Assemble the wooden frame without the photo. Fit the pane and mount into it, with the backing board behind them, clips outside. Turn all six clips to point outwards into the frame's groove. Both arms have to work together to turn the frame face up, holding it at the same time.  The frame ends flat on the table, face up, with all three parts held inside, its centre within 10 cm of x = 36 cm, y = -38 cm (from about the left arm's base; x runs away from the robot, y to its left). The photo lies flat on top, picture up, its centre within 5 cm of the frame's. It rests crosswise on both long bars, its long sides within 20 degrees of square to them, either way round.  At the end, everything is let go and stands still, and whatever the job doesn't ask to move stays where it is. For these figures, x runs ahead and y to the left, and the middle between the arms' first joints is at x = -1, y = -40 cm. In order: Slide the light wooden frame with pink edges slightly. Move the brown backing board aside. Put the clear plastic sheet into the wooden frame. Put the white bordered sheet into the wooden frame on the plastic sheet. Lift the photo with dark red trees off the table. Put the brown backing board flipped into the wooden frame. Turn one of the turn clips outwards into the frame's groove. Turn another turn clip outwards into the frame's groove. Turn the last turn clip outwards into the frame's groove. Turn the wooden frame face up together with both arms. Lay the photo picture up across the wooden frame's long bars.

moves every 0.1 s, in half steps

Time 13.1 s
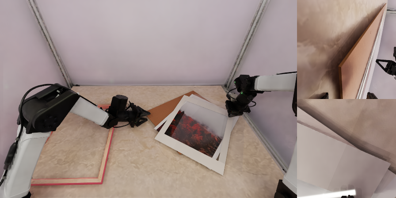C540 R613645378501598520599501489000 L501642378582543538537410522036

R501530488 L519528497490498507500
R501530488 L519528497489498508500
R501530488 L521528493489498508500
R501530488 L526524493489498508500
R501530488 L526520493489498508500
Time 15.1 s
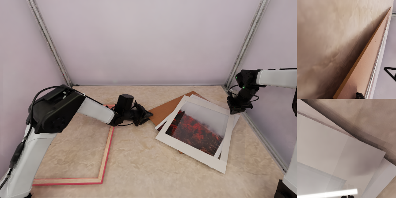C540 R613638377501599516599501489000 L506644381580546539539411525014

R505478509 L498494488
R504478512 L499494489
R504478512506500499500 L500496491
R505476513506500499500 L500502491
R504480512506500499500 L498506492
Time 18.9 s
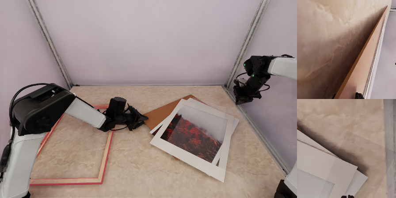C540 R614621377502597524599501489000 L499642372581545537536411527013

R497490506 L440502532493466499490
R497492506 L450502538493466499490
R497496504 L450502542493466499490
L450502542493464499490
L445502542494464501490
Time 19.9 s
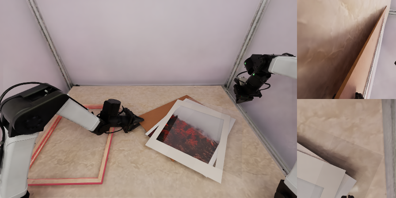C540 R614619378502597525599501489000 L493641369581544539535411529013

L456504550494464501490
L457504552494464501490
L457504552494464501490
L458504549496464502490
L463504545496468502490
L469506536497472504490
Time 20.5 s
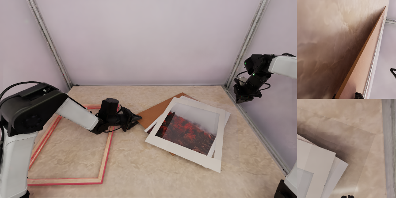C540 R614619378502597525599501489000 L490641373578544544531411533012

L480508526498478505490
L486510516499486507490
L491510509499490507490
L495510503498496505490
L499512498
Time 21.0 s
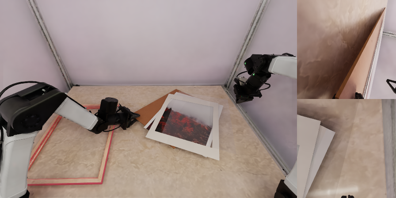C540 R614619378502597525599501489000 L488640376574544551528411536012

L502512495
L503510494
L502510495
L502510495
L502510495
L502510495
L503510494
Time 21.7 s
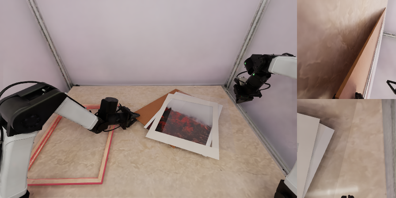C540 R614619378502597525599501489000 L488640377573545551529411536012

L501510493
L503510492
L503510492
L503510492
L503510492
R495500496504504512514 L503508494498504505505
R491498491509506522507 L504508495501506511500
R488498486514510531509 L507506496503508514514
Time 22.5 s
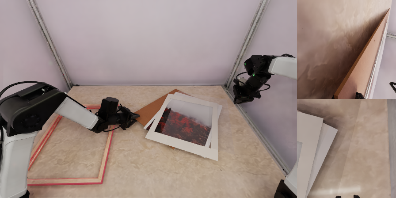C540 R612620377497597525599505489008 L487643376571550550533414539015

R492490484520514537500 L512496498505510513500
R496480488523516540508 L521476505515514510500
R494478494526516541505 L521480505518516513496
R491482496526516541509 L520478508524518515504
R487486498525514543506 L521476509526518516500
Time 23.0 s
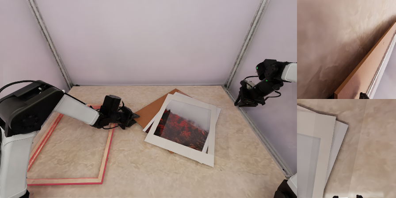C540 R610620373480592535595527482018 L487644376568557546539418543024

R487484498525514543509 L511474503521518518500
R488482499527514542505 L497476495515516524500
R489480497527514542509 L487474489510514527500
R489478497527514542506 L479472482506514528500
R488476499528514544509 L480460483505514527500
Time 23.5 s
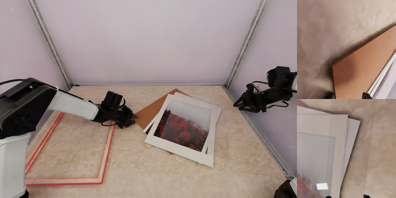C540 R608619370464581546584550478030 L483644373560569540551428547027

R488476499528514544505 L485448488505514527500
R488476499528512544508 L491416496505516527500
R490474498528512544505 L497384504509518525500
R490472498530512543509 L485356519517522523500
R491472496530512543506 L479326538529528516500
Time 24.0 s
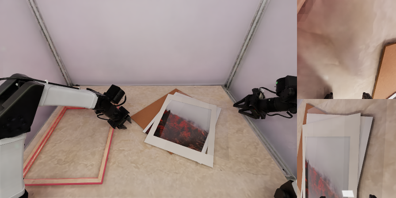C540 R606619367452565558568570477042 L473643364538590520568458560027

R491470496529512541509 L465302559547534512506
R492468497529512541505 L449290579557540509506
R496474500527510538509 L433292587563544508508
R496480500528508535506 L429300589564548509500
R498490501524506528500 L429306589565550511506
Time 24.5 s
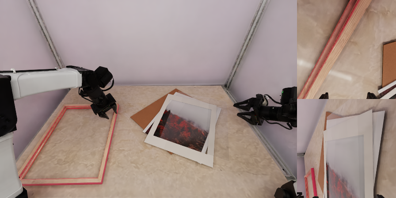C540 R604619365445548568549585480054 L454624365523596514582473551037

R499496503521504523500 L430310587564552514500
R503506505519502515500 L429310587567552515506
R506518506515502510500 L425310589567552515505
R506536503510500506500 L420312588566552517507
R506548503506500506500 L418312589567552519500
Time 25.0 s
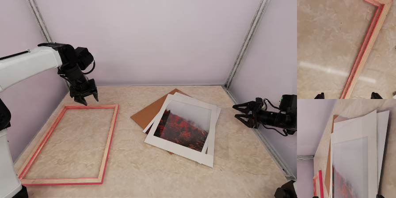C540 R603622365443540572543589485054 L434605369510598515593485533046

R505550502505500504500 L415318588566552522506
R507550501505500504500 L411328585563552525500
R506534499506500503500 L410338586561552529506
R506520499506498503500 L407348590559552530500
R505506497505498502500 L442380583554544521500
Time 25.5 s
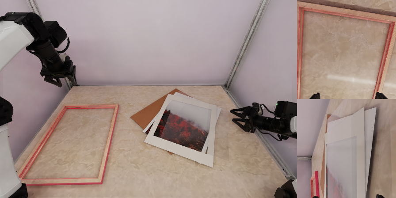C540 R603629365443539573542589485054 L413584374499597525599497515054

R505504497 L474406575550538514500
R504506495 L504430554540532508500
R504506495 L516436555540526504500
R503506496 L519434558543522500500
R501508497 L519434553542522498500
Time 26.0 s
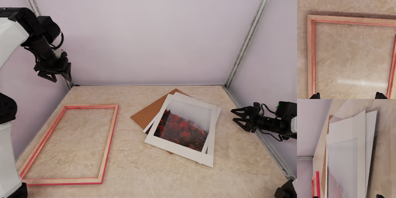C540 R604628365443537573542590486054 L409582375496596526600502507054

R498506496 L516434552542518498500
R498504496 L516434552541516496500
L515440551540512495500
L514448552536508495500
L511462551531502495500
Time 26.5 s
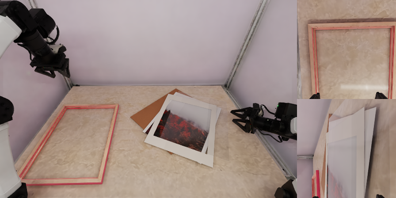C540 R604629365442537573541590487054 L410576375499594534600502500054

L509478556527500495500
L508490554521498498500
L505492547519498497500
L503496539514498497500
L501500531511498499500
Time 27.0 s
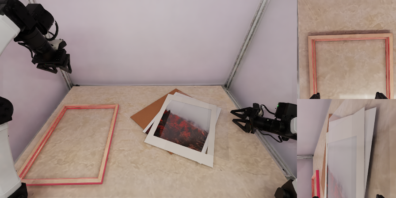C540 R604629365442537573541590487054 L411574380500591542600500499054

L500502522506498499500
L500504513
L499504507
L499506503
L498506501
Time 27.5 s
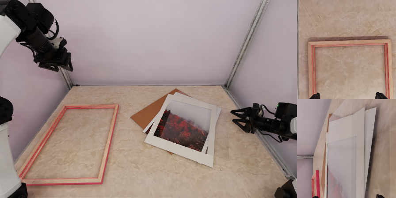C540 R604629365442537573541590487054 L412573382501589545600500499054

L497508499
L499508498
L499508498
L499506498
L499506498
L499506498
hold
L498500496
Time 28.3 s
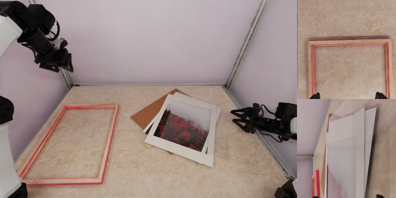C540 R604629365442537573541590487055 L412574382500590544600500499054

hold
hold
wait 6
R501508486499506503500
R503516471500510504500
R503514471500512504500
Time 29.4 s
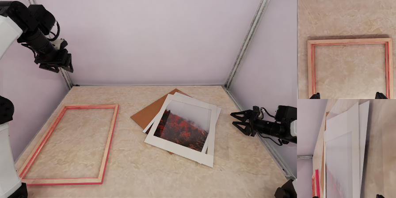C540 R603632361443538573539590483055 L412575382500590543600500499054

R505512488504508503500
R508502507512506501500
R507506514512504501500
R504514507505502502500
R503516505504502503500
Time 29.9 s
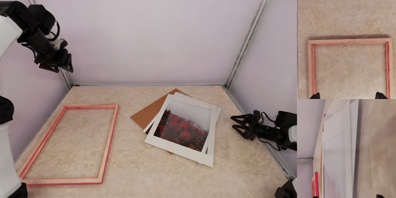C540 R604635361445536575538591484055 L412575382500590543600500499054

R503510505
R502514504505500504500
R499520503503500505500
R498520501503500505500
R496510500503498505500
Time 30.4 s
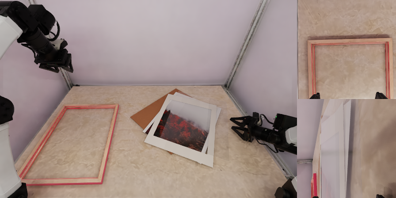C540 R604639361445535576538591485055 L412575382500590543600500499054

R496502502505498504500
R496496502
R496498500
R495500498
R495500498
